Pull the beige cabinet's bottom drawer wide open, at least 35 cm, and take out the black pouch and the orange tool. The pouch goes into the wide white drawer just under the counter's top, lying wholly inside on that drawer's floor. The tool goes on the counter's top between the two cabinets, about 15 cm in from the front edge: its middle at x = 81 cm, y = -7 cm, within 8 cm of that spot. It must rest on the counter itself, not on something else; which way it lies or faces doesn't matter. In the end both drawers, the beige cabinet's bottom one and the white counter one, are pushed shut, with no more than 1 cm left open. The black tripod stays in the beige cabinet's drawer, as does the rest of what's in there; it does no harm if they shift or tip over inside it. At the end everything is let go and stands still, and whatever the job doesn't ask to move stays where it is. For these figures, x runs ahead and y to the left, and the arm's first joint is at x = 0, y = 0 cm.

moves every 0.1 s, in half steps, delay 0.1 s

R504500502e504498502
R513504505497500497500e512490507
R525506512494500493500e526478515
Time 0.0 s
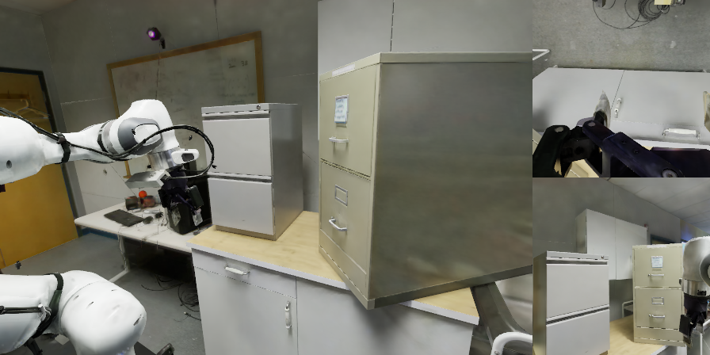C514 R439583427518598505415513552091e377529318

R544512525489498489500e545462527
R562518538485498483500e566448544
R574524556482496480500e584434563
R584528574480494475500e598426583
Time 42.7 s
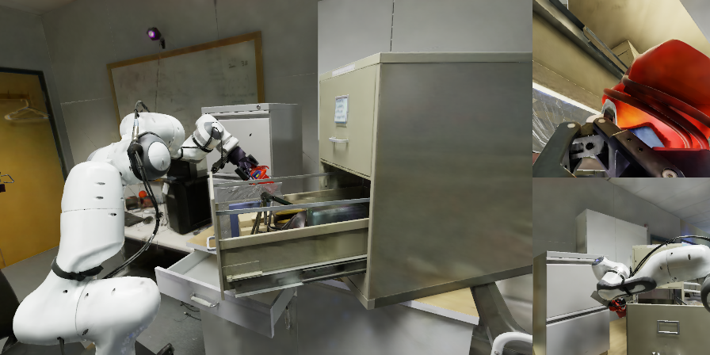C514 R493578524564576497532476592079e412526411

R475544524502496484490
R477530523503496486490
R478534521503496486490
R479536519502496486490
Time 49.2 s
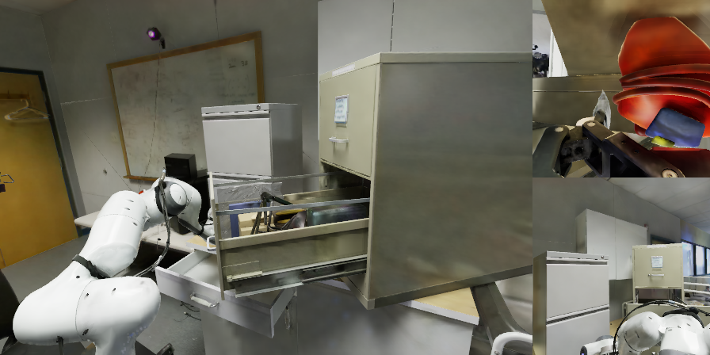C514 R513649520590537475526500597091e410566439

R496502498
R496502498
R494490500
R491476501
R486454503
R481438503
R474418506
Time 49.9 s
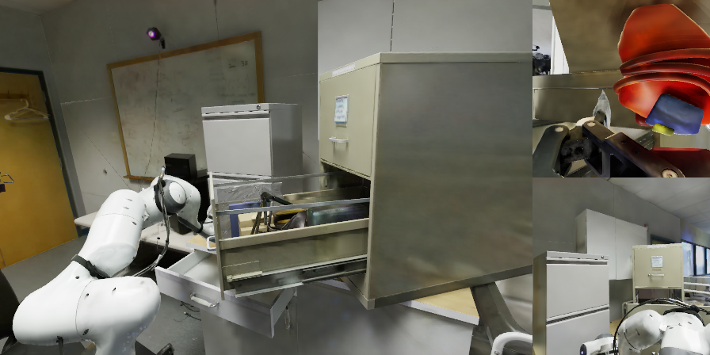C514 R512645520589537475527499596091e409564438

R466406508
R450400512495494507500
R433398516495492511500
R414396519495490517500
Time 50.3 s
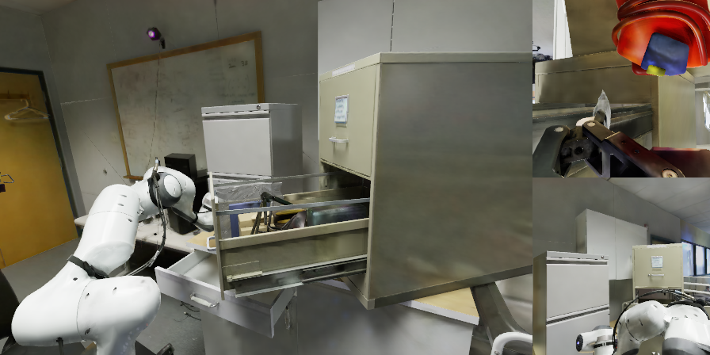C514 R507632522589538476527498596091e407557435

R399394519497488523500
R390394520498486525475
R387396518499484528475
R393394514499484530478
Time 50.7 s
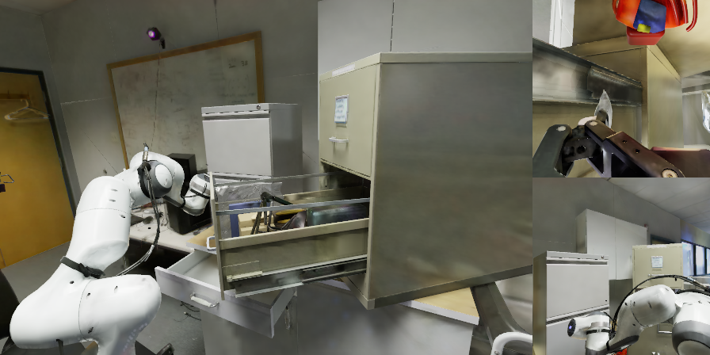C514 R492614527587545481522499598083e403546429

R398392512498484532488
R419380501499482534500
R439370496498482536500
R477362482498482536500
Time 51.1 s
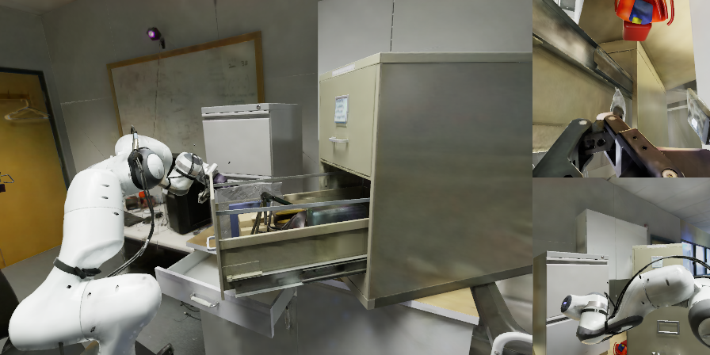C514 R477596528581557488514500599066e402535420

R508360471498484536500
R545368460498484536500
R570378455499486534500
R584388448499486534500
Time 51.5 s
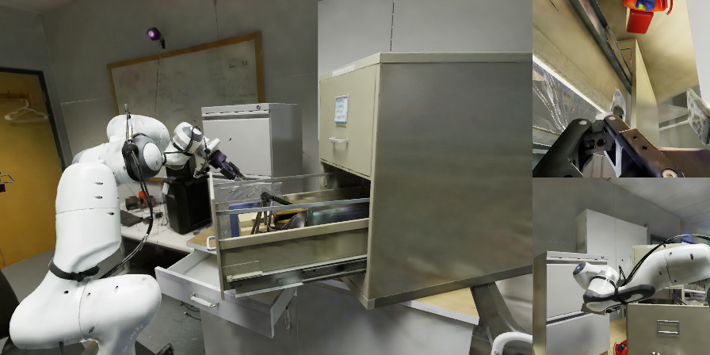C514 R477574523571570494508501600066e406526410

R588396443500486532500
R577418445499488530500
R564436449498488525500
R554450453499488523500
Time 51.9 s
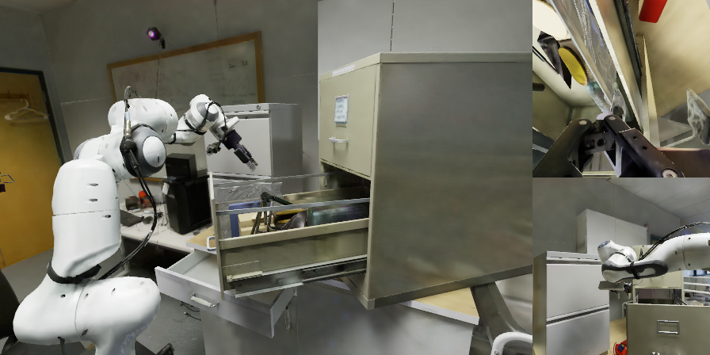C514 R490559511559580497503501600066e413520401

R537470472499490517500
R540482467499490517500
R543494457499490519500
R551500443500490522500
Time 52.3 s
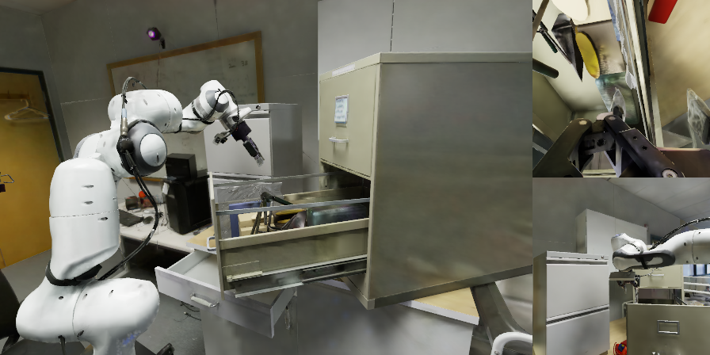C514 R496553503552586499499501600066e417518396

R546502452499492517500
R548508446499492519500
R549516444499492519500
R556522439500490522500
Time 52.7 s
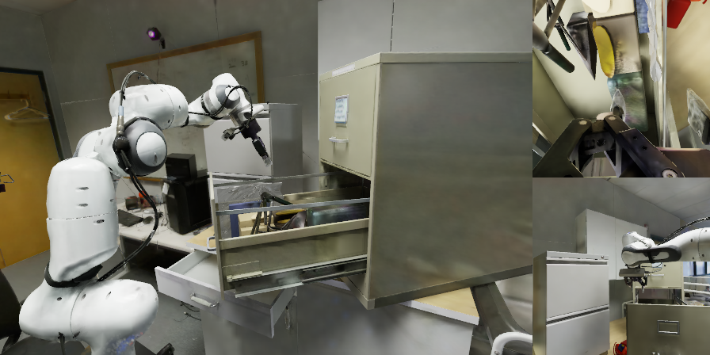C514 R503553495543590500497501600066e419517392

R551520450499492517500
R554522447499492517500
R554524447501490520500
R560528443500490522500
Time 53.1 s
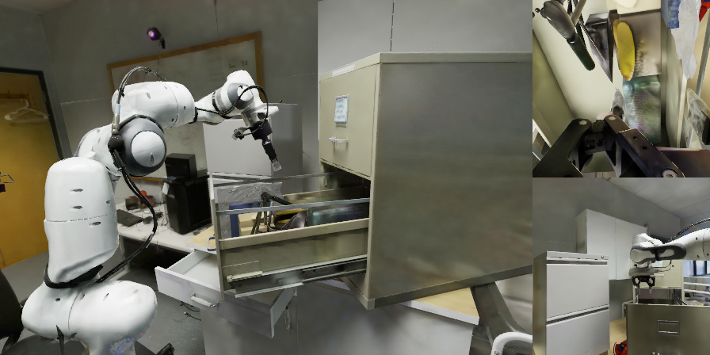C514 R510556485535594500494502600066e422516388

R552524452499492517500
R555530451499492517500
R552538452499492519500
R558546448500492522500
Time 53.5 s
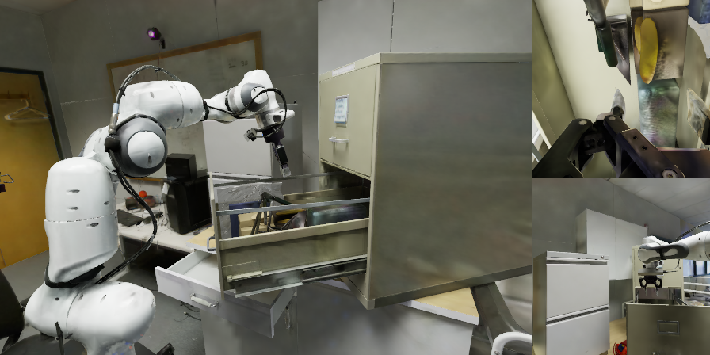C514 R516560476525597501491502600066e424515387

R554540459499494517500
R555552466500494515500
R550564473498494516500
R549574475499494519500
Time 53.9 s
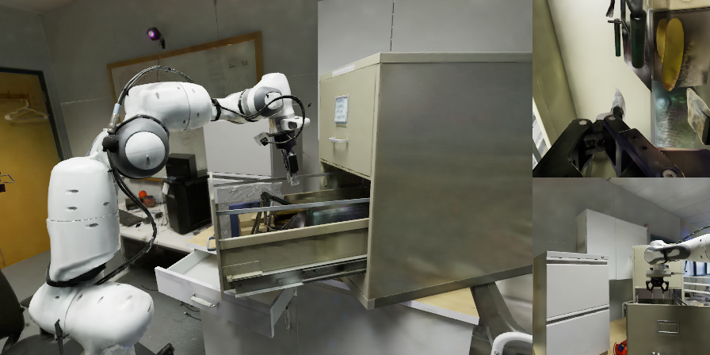C514 R521566468515599501489500599066e427516386

R547566480498496514500
R542562487499496513500
R534556497499496508500
R530550501500496506500
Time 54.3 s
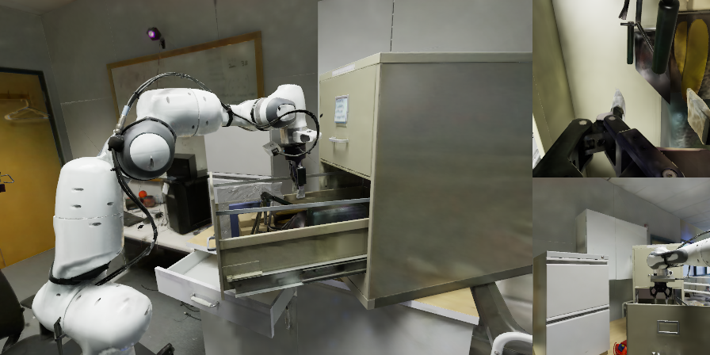C514 R524576463506600500488500599066e430517388

R529544503500498504500
R530538506500498504500
R532532507
R534528506
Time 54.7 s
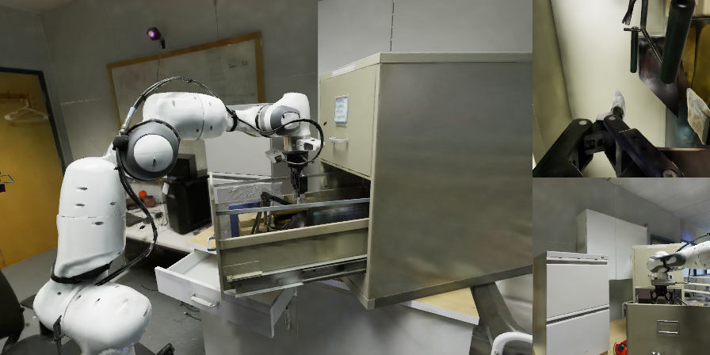C514 R524582463502600499487501599066e431518389

R534526506502498501500
R534524507
R534524507504498502500
R534522507
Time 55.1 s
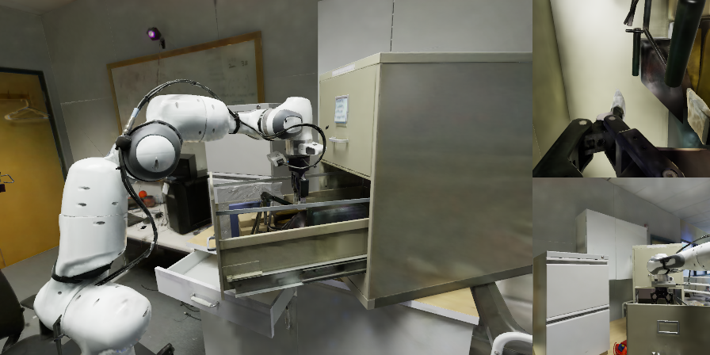C514 R524585462500600499487501599066e432519390

R534516507
R533512509
R533508509
R532506511
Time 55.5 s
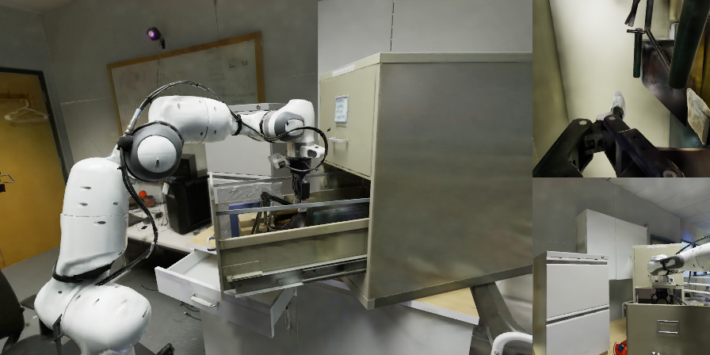C514 R524587462498600499486501599066e433519391

R531506508
R525502508
R518498508
R510496506
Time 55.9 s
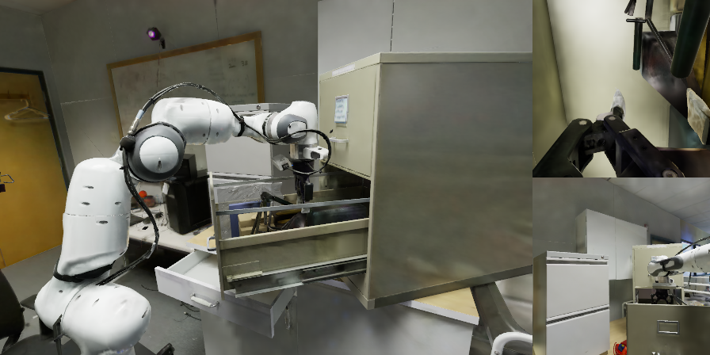C514 R527588462499600500486500599066e434520392

R505496504
hold
R497498497
R495498496
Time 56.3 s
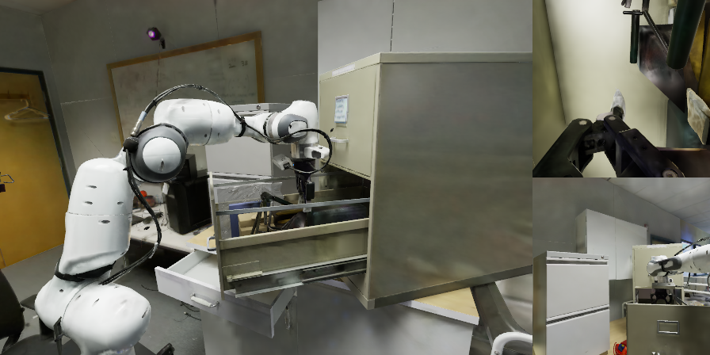C514 R529588464500600500486500599066e434521393

R495500496
R495500496
R495500496
R494500498
R494500498
R494500498
R506526492500496500500
R518552488500492500500
R522558488500490500500
R527578492501494498500
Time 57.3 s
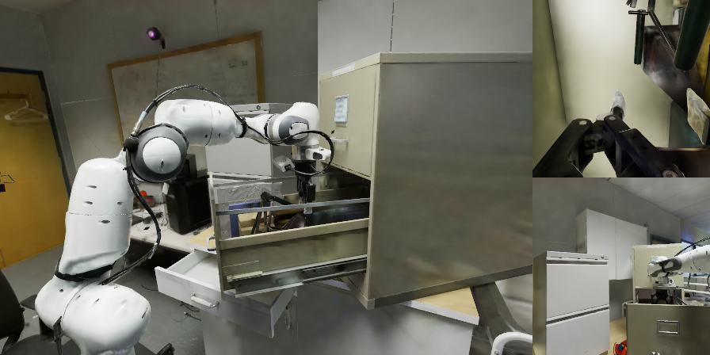C514 R529590462499600499484500599066e435521393

R526588500
R520576504
R513574505
R506570507
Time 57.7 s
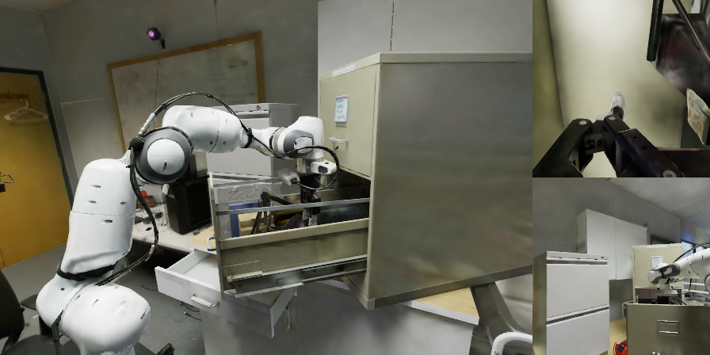C514 R533601461499600498482501598066e436522395

R502558512
R498546516
R494528530
R493516544
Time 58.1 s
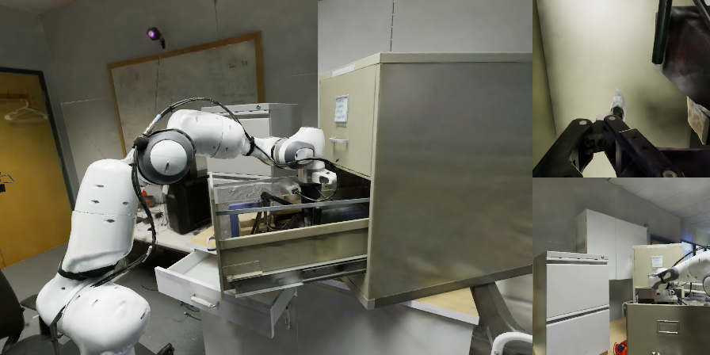C514 R533609461499600498482501598066e437523396

R491508548
R494502552
R493500543
R488500534
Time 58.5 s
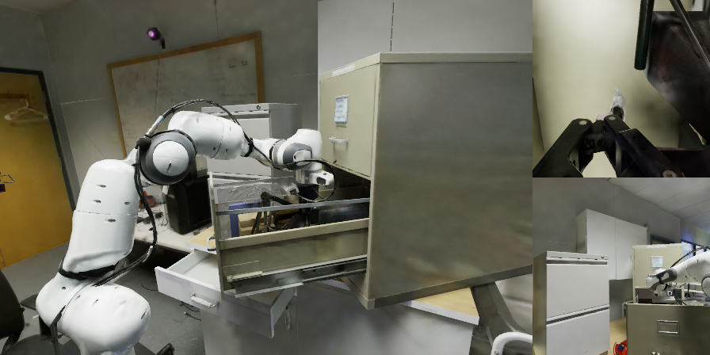C514 R531610464498600499481501598066e437524397

R482500523
R479500515
R477500508
R476500505
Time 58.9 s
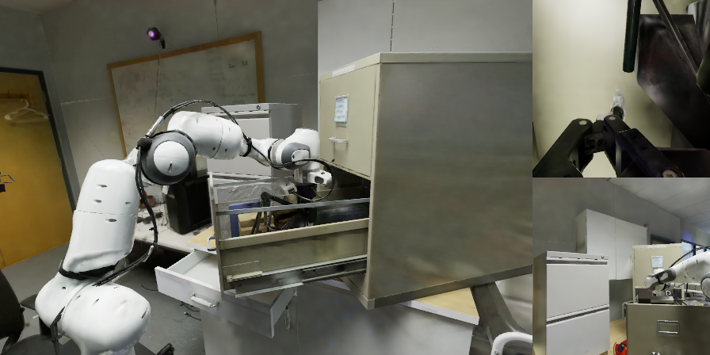C514 R530609467499600499480500598066e436524398

R473500502
R470500499
R467500495
R472500495
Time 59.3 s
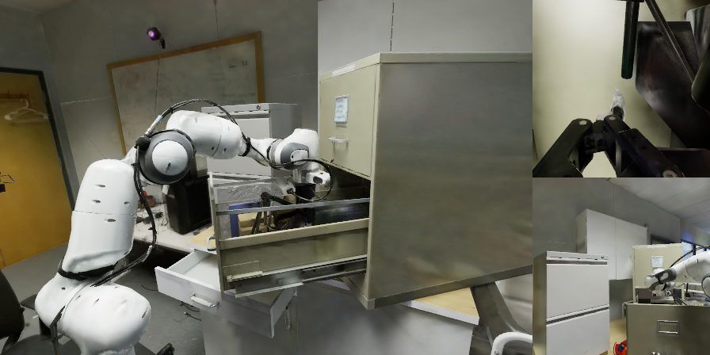C514 R528609467498600500481500598066e436523397

R477500497
R483500499
R487502499500502494500
R489502500499502493500
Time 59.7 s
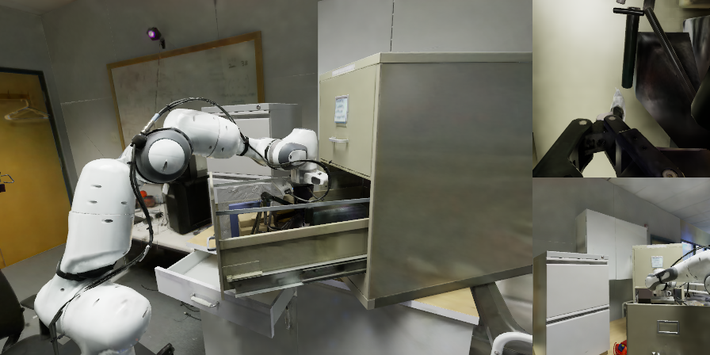C514 R527609466497600500481499598066e435522395

R489502500498502495500
R489500500
R490502503
R493502501
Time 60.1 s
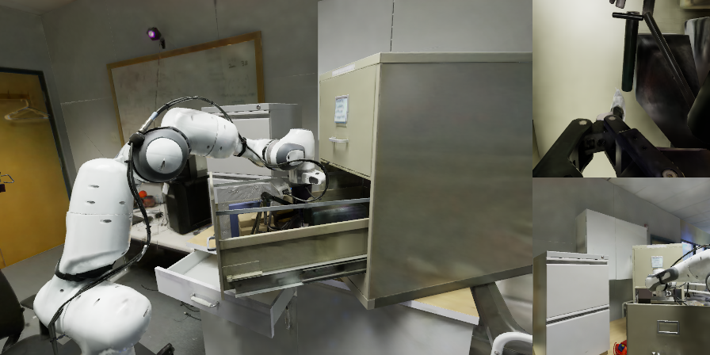C514 R526609466500600499481501598066e434521395

R497502501
hold
hold
hold
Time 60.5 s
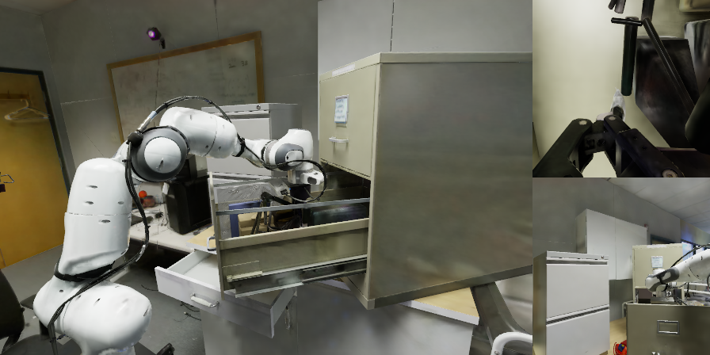C514 R525609466500600499482501598066e433521394

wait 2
R502500501500500500460
R502500501500500500460
R502500501500500500460
R505500498500500500460
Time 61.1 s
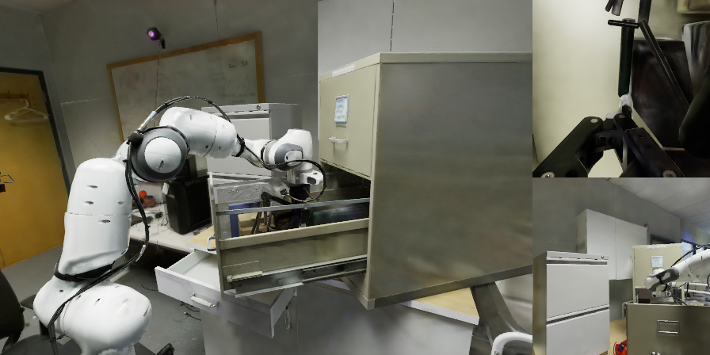C514 R525609467500600500481500598048e433521394

R507500494500502500460
R506500496500502500465
R506500496500500500465
R506502496500500500465
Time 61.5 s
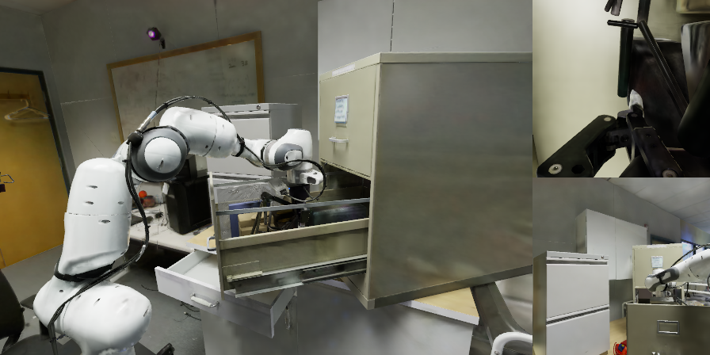C514 R525609467500600500481500598036e433521394

R505502498
R503502499
R503502499
hold
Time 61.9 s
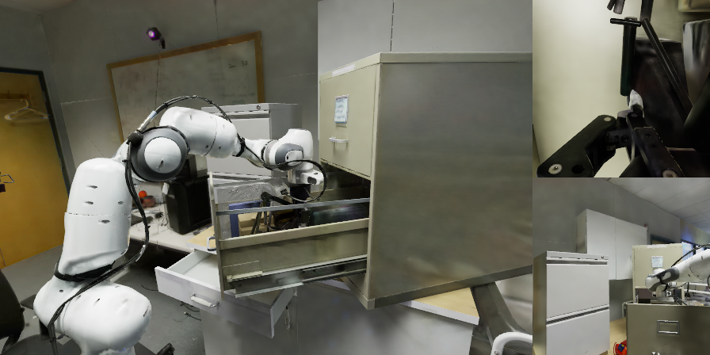C514 R525609466500600500482500598036e433521394

R521482502501500492490
R542462502502500486490
R559428498505500472490
R568394491506500464490
R554360485508500460490
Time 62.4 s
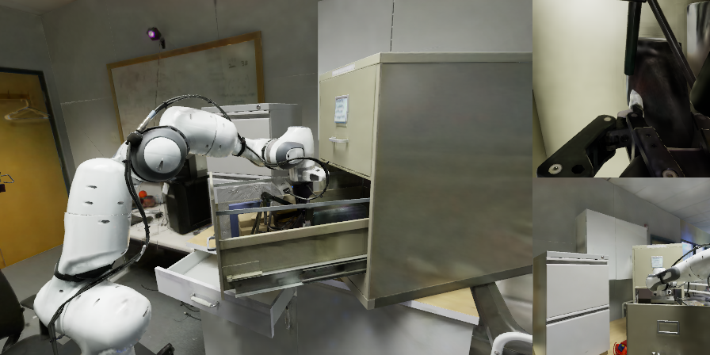C514 R531606466508600501482500598036e433520393

R534338481509500463490
R506328490508498469490
R488326497506496474490
R469334518502490475490
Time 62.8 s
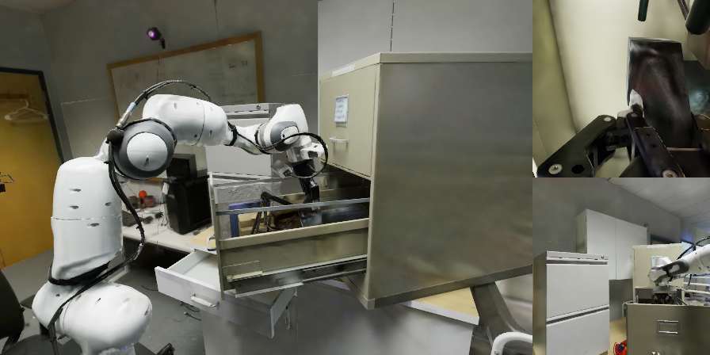C514 R538584464526597505480500598036e429516386

R455344531495486476490
R439354548490480477490
R432362561488478476490
R423374572486478477490
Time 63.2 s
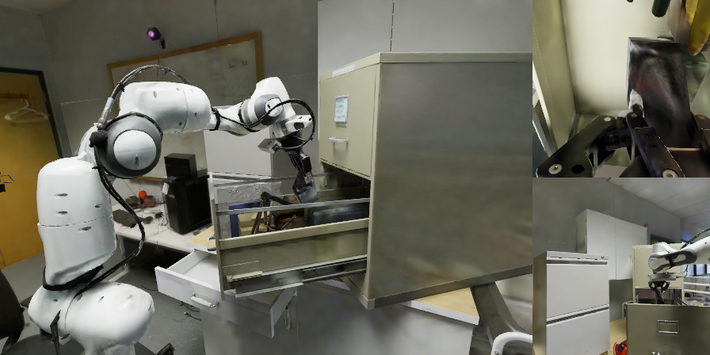C514 R533562469537592507472504596036e424514380

R417384576486480477490
R420408573487484479490
R427426567490488483490
R436442562492492484490
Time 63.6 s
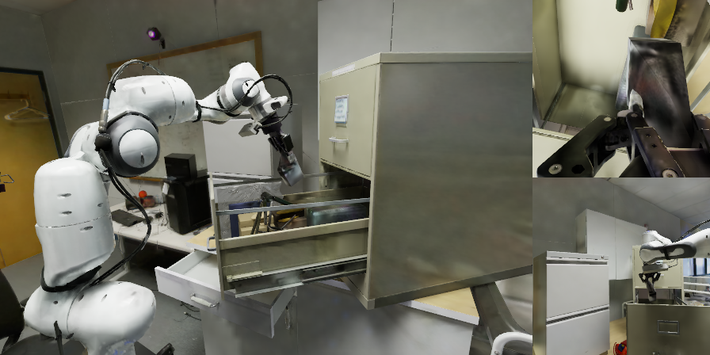C514 R520546481546588508461512591036e421513382

R458458543492496488490
R458464545494496489490
R452466549494496489490
R442464558495496487490
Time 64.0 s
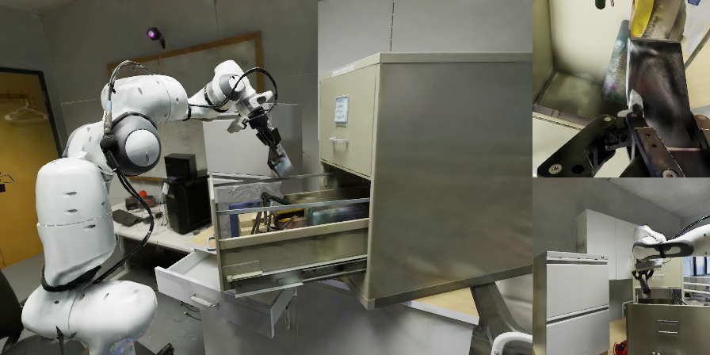C514 R512541489551586508457516589036e420514385

R450468549494498489490
R446472551494498489490
R445476555494498489490
R438478561494498489490
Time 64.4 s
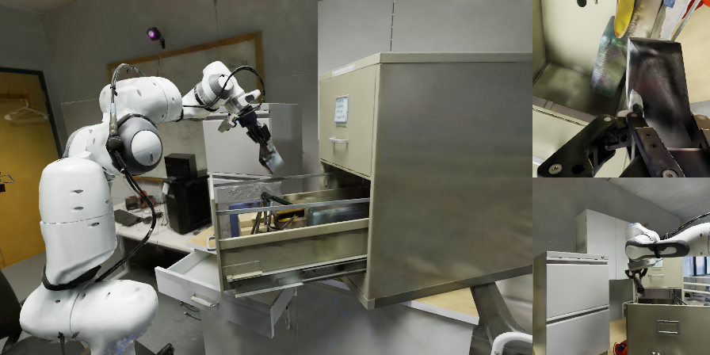C514 R504539497554584509455520587036e418515388

R449480550496498490490
R445490549494498489490
R443502548492498488490
R436510551489498489490
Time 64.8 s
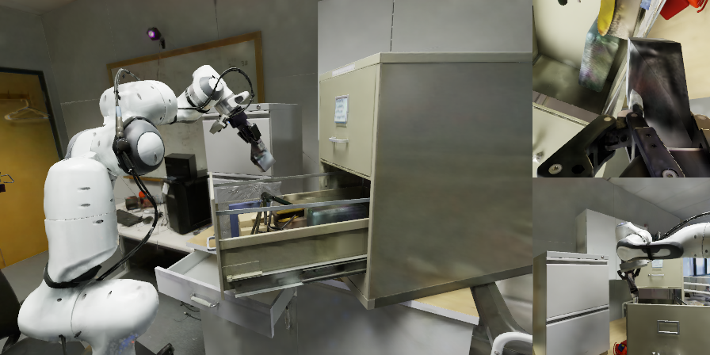C514 R495539505557582509453523585036e416516393

R446506541491498490490
R450518538489498489490
R451528534487498488490
R445540534485498489490
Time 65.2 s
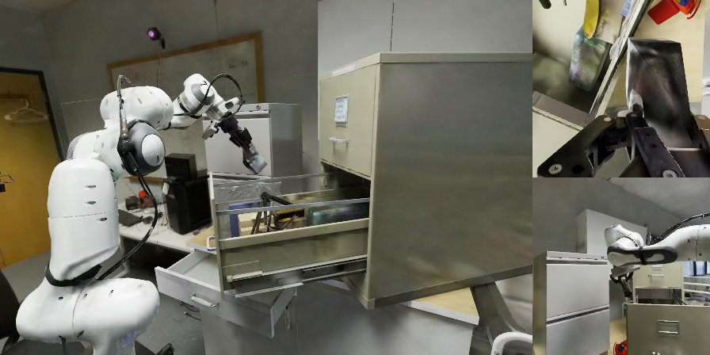C514 R487543512560580507452529583036e414518397

R454532527489500491490
R454542522489500491490
R458548517486500492490
R455560516484498491490
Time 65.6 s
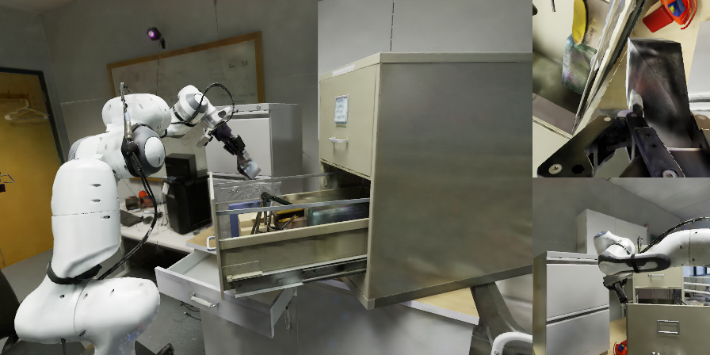C514 R480551517562578503451535580036e412520401

R461548510486498492490
R462554508486498492490
R464558504486498492490
R460568503483498493490
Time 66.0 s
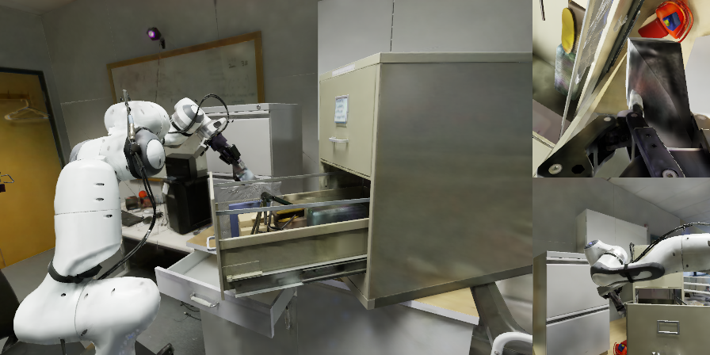C514 R474561520564577499451542576036e410522405

R468552500488500493490
R468556500488500493490
R468560498486498492490
R466570499483498493490
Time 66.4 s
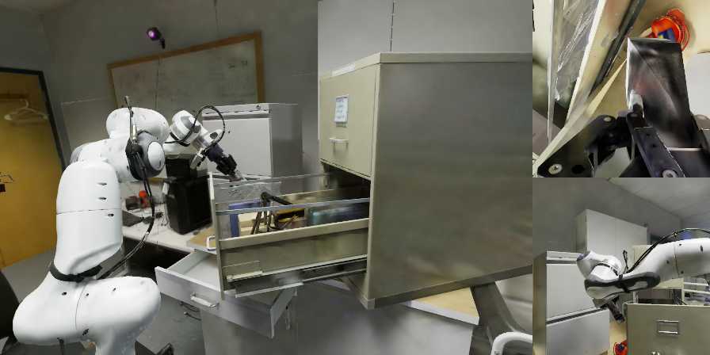C514 R470572521565576495451547573036e408524408

R472556499487498495490
R472558499487498495490
R473562498486498492490
R470570499483498493490
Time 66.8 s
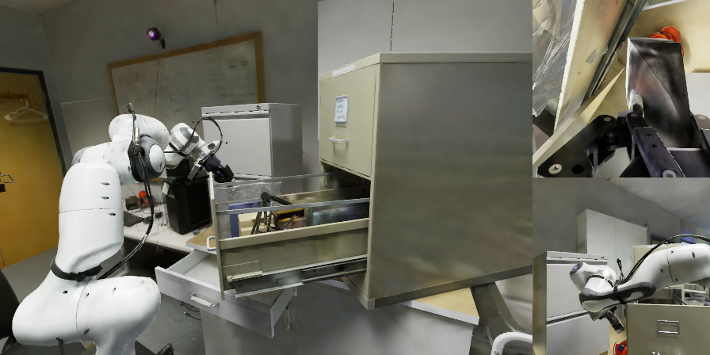C514 R466584521566575490450553569036e407526411

R475554498488498493490
R475558498488498493490
R475560498486498492490
R471570497485498494490
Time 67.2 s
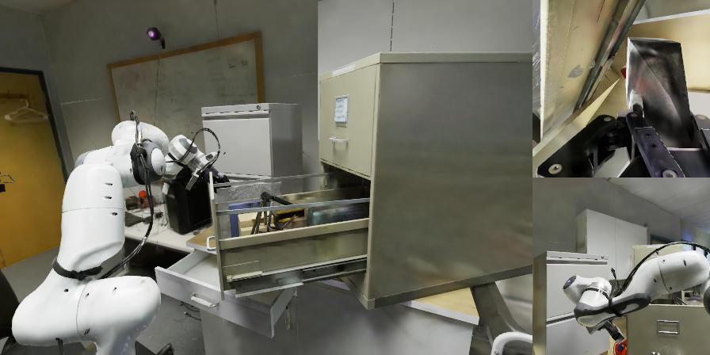C514 R463595521567573485450558564036e405529414

R475554498488498493490
R475558498488498493490
R476560496486496492490
R474570496483496493490
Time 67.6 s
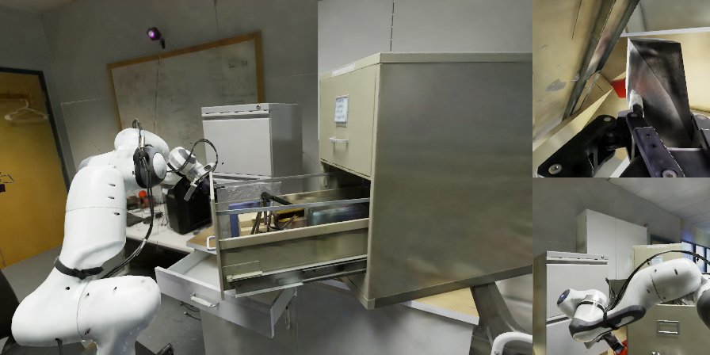C514 R459607521567571481450563559036e404533418

R478554495488496493490
R478558495488496493490
R479560493485496494490
R476568495485496494490
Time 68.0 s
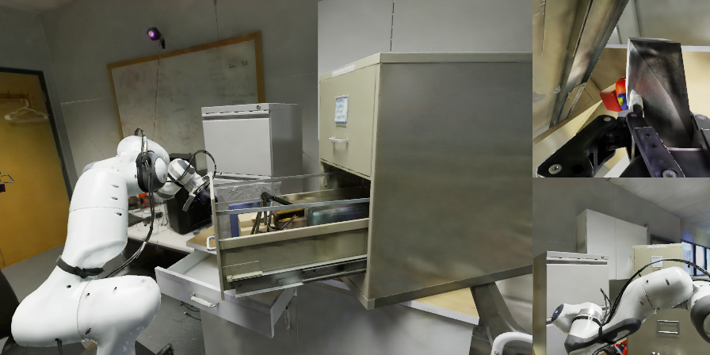C514 R456618520568569477449568553036e402537422

R480554496488496493490
R482558492486496492490
R482560492485494494490
R482568491483494493490
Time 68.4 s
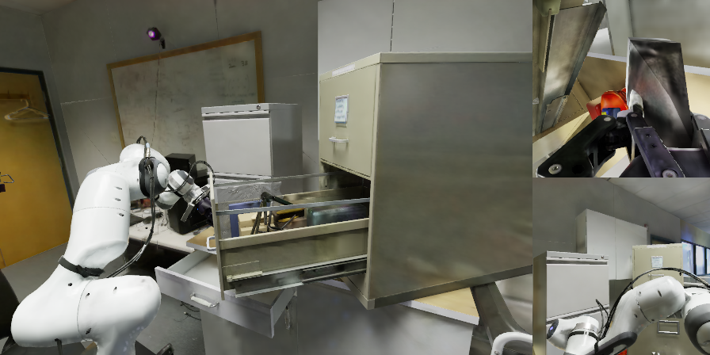C514 R454630518569567473449572547036e401542426

R485552494488494493490
R489556489486494492490
R491558485485492494490
R493568480483492493490
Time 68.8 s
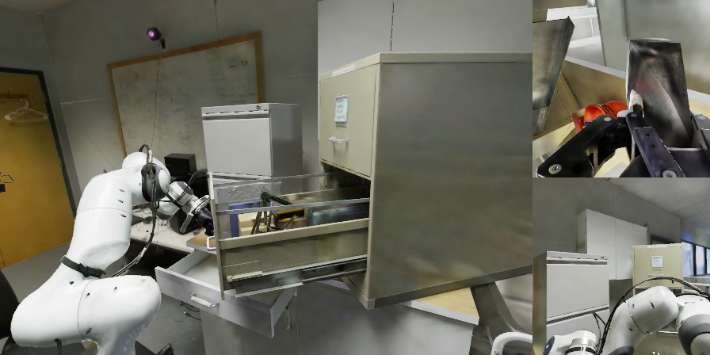C514 R452641515570564470449576541036e400547429

R493552484487492495490
R495556485487490495490
R497560486489490495490
R496566483489490495490
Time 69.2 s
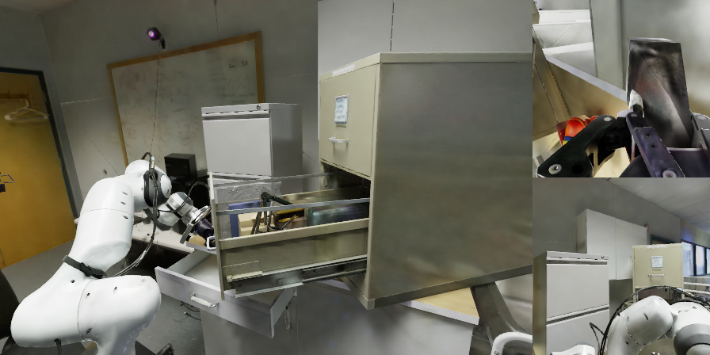C514 R451652512572561466449579534036e399552432

R496554488491490496490
R497550492493492495490
R497540497495494496490
R498534499497494497490
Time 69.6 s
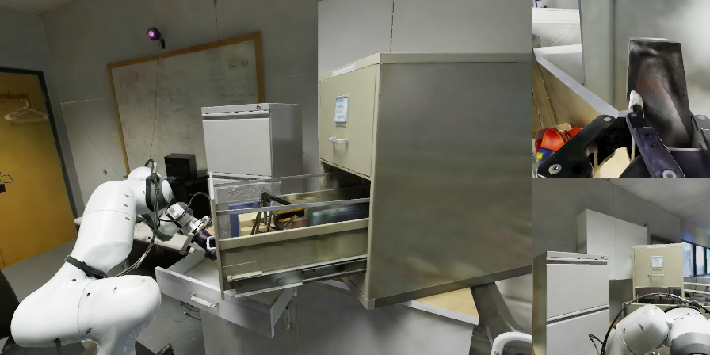C514 R451662509573559465448581528036e398556434

R497528501498494495490
R498522506500496496490
R498516506500496496490
R497512507
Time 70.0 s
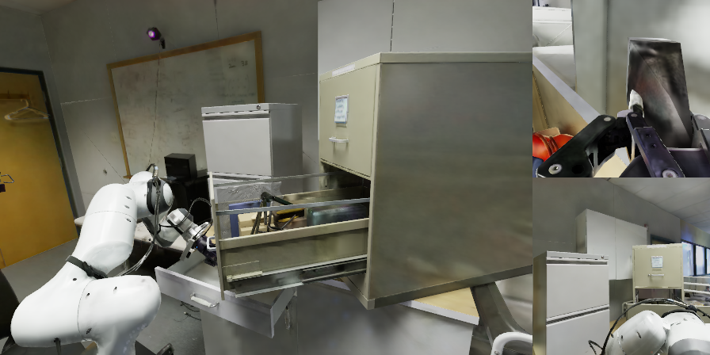C514 R451669507573558464448582525036e398559436

R496510509
R496508509
R498510510500496496490
R497504512
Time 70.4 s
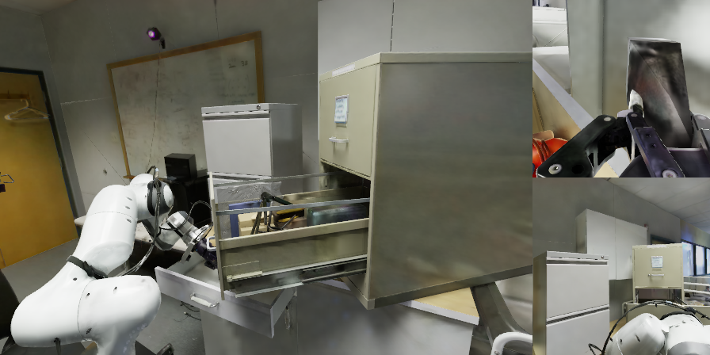C514 R451672506574558464448582525036e398561436

R497500514
R498494516
R498492516
R498490516
